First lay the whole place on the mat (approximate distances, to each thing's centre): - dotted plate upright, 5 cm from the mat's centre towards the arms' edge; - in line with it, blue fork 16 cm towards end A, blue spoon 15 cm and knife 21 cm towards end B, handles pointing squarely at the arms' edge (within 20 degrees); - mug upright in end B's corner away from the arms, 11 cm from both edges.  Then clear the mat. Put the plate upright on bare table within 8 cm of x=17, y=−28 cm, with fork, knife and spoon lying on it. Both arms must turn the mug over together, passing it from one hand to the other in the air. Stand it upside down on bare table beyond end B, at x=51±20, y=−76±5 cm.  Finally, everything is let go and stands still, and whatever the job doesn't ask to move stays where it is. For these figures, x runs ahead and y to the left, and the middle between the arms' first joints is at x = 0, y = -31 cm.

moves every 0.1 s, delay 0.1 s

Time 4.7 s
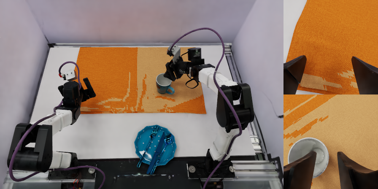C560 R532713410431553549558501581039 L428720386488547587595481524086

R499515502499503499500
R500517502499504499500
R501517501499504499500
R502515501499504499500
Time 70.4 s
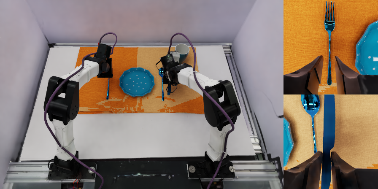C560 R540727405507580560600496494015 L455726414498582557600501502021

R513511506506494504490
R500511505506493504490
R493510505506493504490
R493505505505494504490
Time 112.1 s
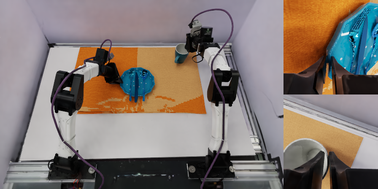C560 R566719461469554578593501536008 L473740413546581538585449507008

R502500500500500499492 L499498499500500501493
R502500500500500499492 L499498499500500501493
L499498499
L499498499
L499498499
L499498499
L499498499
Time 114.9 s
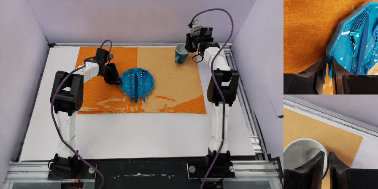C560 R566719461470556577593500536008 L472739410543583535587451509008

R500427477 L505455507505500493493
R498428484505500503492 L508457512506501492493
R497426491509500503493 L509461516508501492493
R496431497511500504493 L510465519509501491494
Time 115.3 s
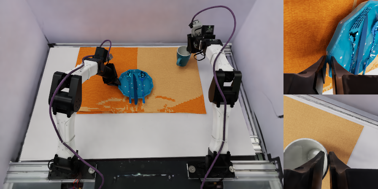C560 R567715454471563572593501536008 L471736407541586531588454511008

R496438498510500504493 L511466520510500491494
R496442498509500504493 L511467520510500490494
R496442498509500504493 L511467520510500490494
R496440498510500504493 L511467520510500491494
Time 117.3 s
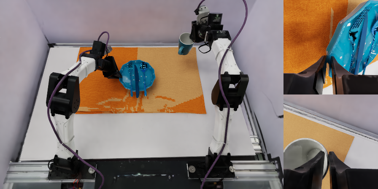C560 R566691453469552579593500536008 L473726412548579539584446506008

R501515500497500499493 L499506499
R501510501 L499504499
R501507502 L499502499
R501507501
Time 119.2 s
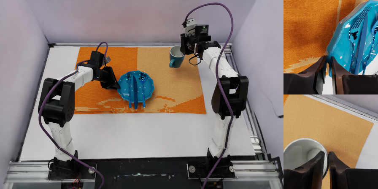C560 R552699437470559575593500538008 L471728395547581535584447509008

R473478476505503503493 L501493472504499500494
R471478475505503503493 L500495471504499500494
R467477468505503502493 L498497463504498501494
R471474473505502503493 L499496470504499501494
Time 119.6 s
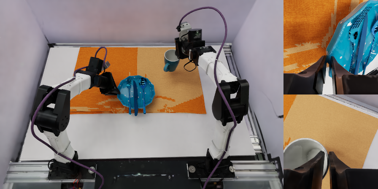C560 R544699428471560575593499537008 L471727383548581535584446508008

R470470474506502503493 L501494471504499501494
R471472474506503504493 L500496472505499500494
R470477469505504503493 L498500463504498501494
R474480473504503503493 L498501469503498501494
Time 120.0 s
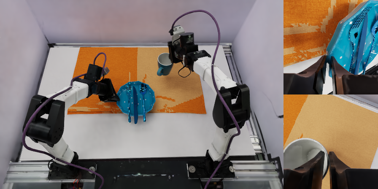C560 R536696422470559575593499538008 L472726375548580536584446507008

R472479472504502503493 L499501470503498501494
R473478472504503503493 L499501471503498501494
R472480467504504503493 L496504464502498501494
R475480473504503503493 L497504470502498501494
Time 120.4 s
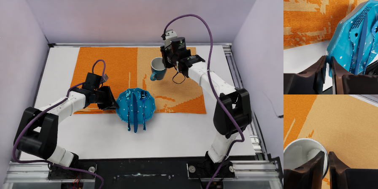C560 R527695414470558575592498539008 L472725364549580536584446507008

R475481472504503504493 L497504469502498501494
R477482473504505503493 L496506465501497502494
R477485470503505503493 L495509459501497502494
R475484469503504503493 L495511455501498502494
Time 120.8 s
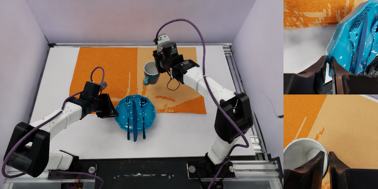C560 R518693405469557576592498539008 L472724352549578537583445505008

R477483471502504503493 L495514455500497502494
R485485476502505503493 L494517461499496503494
R495487483502506502493 L493526472498496504494
R501488489502505502493 L493531485499495504494
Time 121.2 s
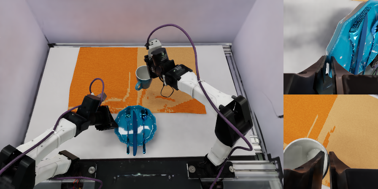C560 R509692398468556576592499540008 L472725338551577537583444502008

R505489493502505502493 L493534494499495504494
R506490494501504502493 L495530500502495503494
R505490493501504502493 L499523506504496501494
R504490493501503502493 L500518509505497500494
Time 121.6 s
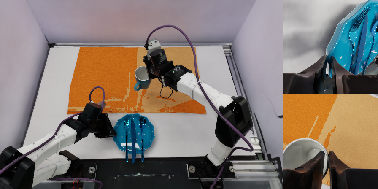C560 R510691398469556577592499538008 L470733334548581534585447507008

R503490494501503501493 L501513509505497500494
R501493496 L500513509505498500494
R499498498 L500513508505498501494
R499502499 L499514507504498501494
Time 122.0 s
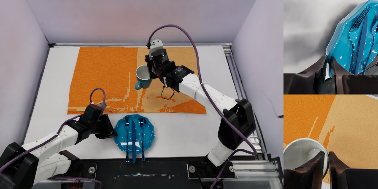C560 R511688396470554578593500536008 L471736335548580535584446507008

R499502501 L498515505504498501494
R499502501 L498514505504498501494
R499501501 L498511505504498501494
R498501501 L498509505504498501494
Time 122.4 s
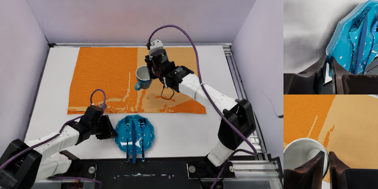C560 R511689396471555578594499535008 L471738335548580535584446507008

R498501501 L498507506504498501494
R499501501 L498507505504498501494
R499501501 L498507504503498502494
R499501502 L497508504503498502494
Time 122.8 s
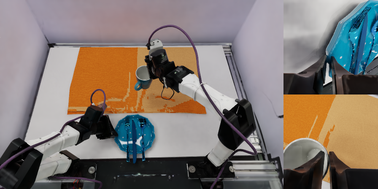C560 R511689396471555578594499535008 L471738335549579536584446506008

R499501501 L497507503502498502494
L498504503502498501494
L498503502
L497503501
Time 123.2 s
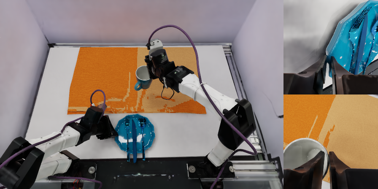C560 R511689396471555578594499535008 L471739336549579538583445506008

L497503501
L496503500
L496503499
L496503499
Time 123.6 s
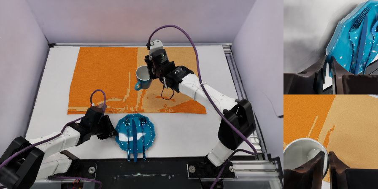C560 R511689396471555578594499535008 L471739336548578539583445506008

L496503499
L497503499
L497503499
L497503498
L497503498
L497503498
L497503498
L497503498
L497503498
L497503498
L498503499
L498502499500500501526
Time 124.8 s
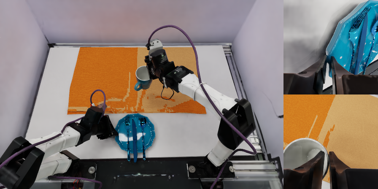C560 R511689396471555578594499535008 L471739336548578539583445506008

L498502499500500501526
L498502498499500501523
L499502496
L499503495
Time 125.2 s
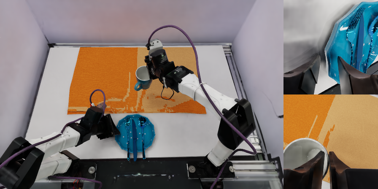C560 R511689396471555578594499535008 L471739337548578541584445506032

L499502495
L499502496
L495493493
L491483490
L489464489501502502500
L490446493506503502500
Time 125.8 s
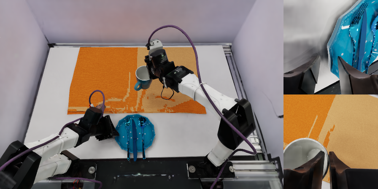C560 R511689396471555578594499535008 L468737334546580539585447507032

L501442505513505504500
L508451512517506507500
L514466517519506510500
L517473522521506511500
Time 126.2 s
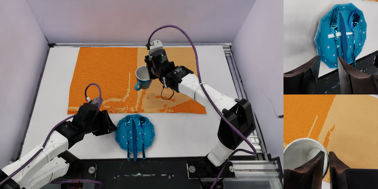C560 R511689396471555578594499535008 L470722336548573548585448494032

L519469530525505509512
L522462536529504507512
L526455541532505504509
L528452542533505503500
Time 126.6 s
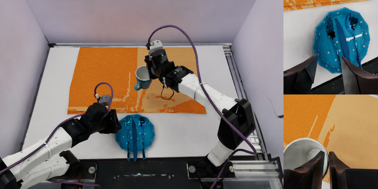C560 R511689396471555578594499535008 L474718340542571557591465477044

L529450542534505503500
L530447542534506502500
L532445541535506502500
L532444542534506501500
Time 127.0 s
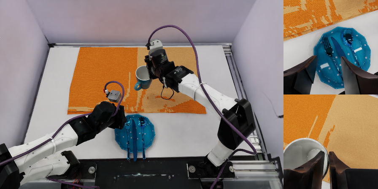C560 R511689396471555578594499535008 L480713348541561568591480464044

L532447541532506500500
L530450538528505499500
L528454535525504497500
L524457527520503495500
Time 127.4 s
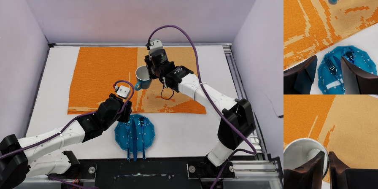C560 R511689396471555578594499535008 L486707358542547577588498453044

L522463523515502493500
L520467521512501492500
L519470520510500492500
L517473519508500492500
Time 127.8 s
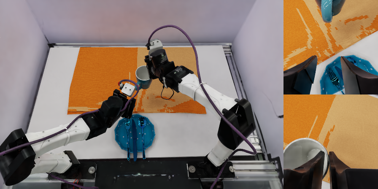C560 R511689396471555578594499535008 L489705362543542579587503451044

L516473518508500492500
L516472518507500491500
L516473518507500491500
L515474517506500491500
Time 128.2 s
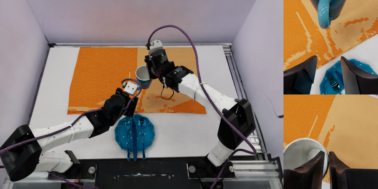C560 R511689396471555578594499535008 L491706364543542580587504451044

L514474513506500491500
L512473511506501491500
L512473510506501491500
L511473509506501491500
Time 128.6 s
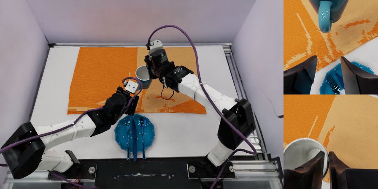C560 R511689396471555578594499535008 L491706365543541580587504452044

L511473509506501491500
L510476508505500492500
L507483505504500494500
L504492502502500497500
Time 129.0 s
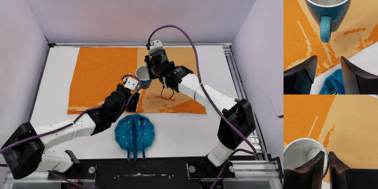C560 R511689396471555578594499535008 L494699368545534582588501452044

hold
L500502499
L500503498
L500503498
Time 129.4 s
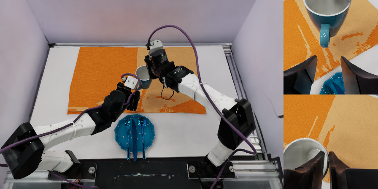C560 R511689396471555578594499535008 L494699368546533583588500452044

L500503498
L499503499
L499503499
L499503499
L499503499
L499503499
L499503500
L499503499
L499503499
L499503499
L499503499
L499502500
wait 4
L499504506500503500500
L499507511500505500500
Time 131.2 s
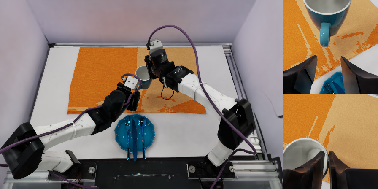C560 R511689396471555578594499535008 L494699368546533583587501452044

L503510517500505500500
L508507519501505499500
L513502516503505499500
L514494515505505498500
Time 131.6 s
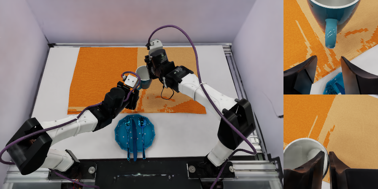C560 R511689396471555578594499535008 L494707372546540579586499450044

L513485516507503497500
L512481516507502496500
L511483516507502497500
L510485515506502497500
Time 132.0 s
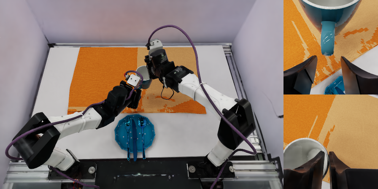C560 R511689396471555578594499535008 L496708375548539579586499448044

L510487515506502497500
L508486513506501498500
L507484511506501498500
L506483509506501498500
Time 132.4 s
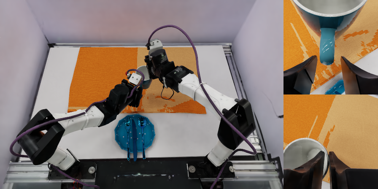C560 R511689396471555578594499535008 L497709377548539579586499448044

L505483508506501497500
L504485507506501498500
L504485507506501498500
L504487506505501498500
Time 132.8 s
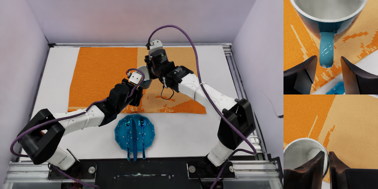C560 R511689396471555578594499535008 L498707377549537579585499448044

L503490505503501499500
L501494503
hold
L500502499
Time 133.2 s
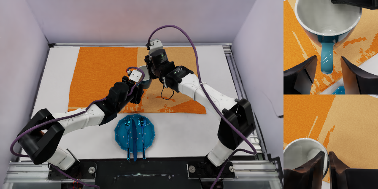C560 R511689396471555578594499535008 L499704379550533580585500447044

L500503498
L500503499
L500503499
L500503499
L500503499
L499502499
L499502499
L499502499
L499502499
L499502499
L499502499
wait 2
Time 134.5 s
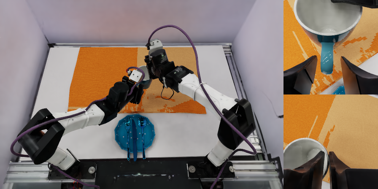C560 R511689396471555578594499535008 L499704379550534580585500447044

hold
L500500499500500499460
L500500499500500499460
L500500500500500499469
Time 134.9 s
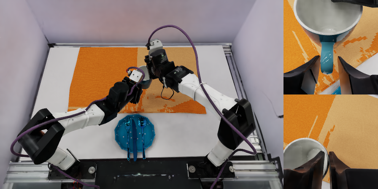C560 R511689396471555578593499536008 L498704379550534580585500447015

L500500499500500499487
L500500499500500499487
L500500499500500499487
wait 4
R500500501500500501529
R500500501500500501529
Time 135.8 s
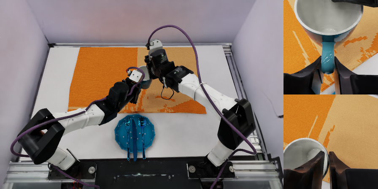C560 R511689396471555578593499536008 L498704379550534580585500447015

R500500501500500500525
R503506497 L502492503
R505510495497500497500 L504486506504499497490
R505511495497500497500 L504486506504499497490
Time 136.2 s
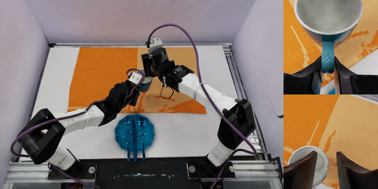C560 R510686397469551580593501536035 L498708377549538578585500447015

R505511495497500497500 L504486506504499497490
R506501492497500497500 L504486506504499497490
R507490489497500497500 L504487505504500497490
R508477483496501503500 L504488505504500498490
R507461480497502509500 L503490504503500498490
R505462479498504517500 L502493503
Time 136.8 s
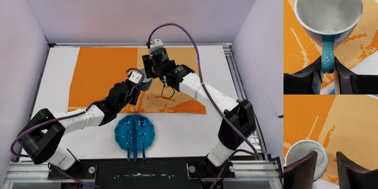C560 R511685395470555578593501536035 L498706378550536579585499447015

R504471479497505523500 L500497502
R502488481494506525500 L498500501497500498490
R500503483492506526500 L498500500494500495490
R499508489492506527500 L497499501489500490490
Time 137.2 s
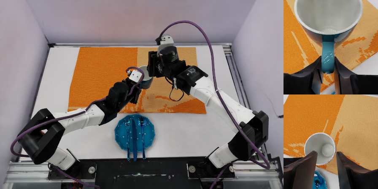C560 R512675387462549578593520532035 L499704379551533580585498447015

R499506491493506528500 L496499501485500486490
R498500492495507530500 L496500499481501482490
R496494493497507531500 L497501496479502481490
R496492493497507531540 L499501493477502479490
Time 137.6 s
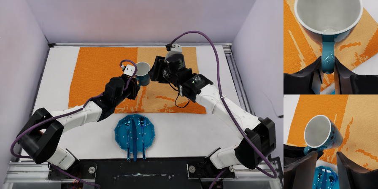C560 R513679382455546577586546522035 L497702383553534578585479451015

R496493494497507531540 L501499492477503479490
R497493495497507531538 L502498491477503478490
R497494494497507531511 L502498492477504478490
R498494494497507531507 L501498492476504478490
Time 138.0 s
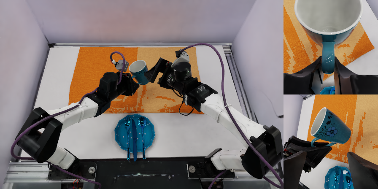C560 R513679379451539578574566514081 L496701383559535573579457457015

R498492494497506531500 L502499492476504478490
R499492494497507531500 L502501491475504478490
R499491495497507531500 L503504491475504478490
R499493495497507531500 L503505491475505478490
